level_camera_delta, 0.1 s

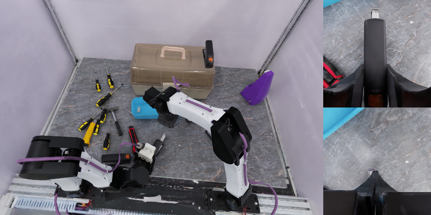R 46 764 412, 25 91 32, 85 -4 -53, 0. L -31 806 288, 46 32 83, 87 1 -49, 29. Camera 854, 1 83 55, 100 -1 0

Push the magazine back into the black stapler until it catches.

R493515499472496519500 L500500500500500500471
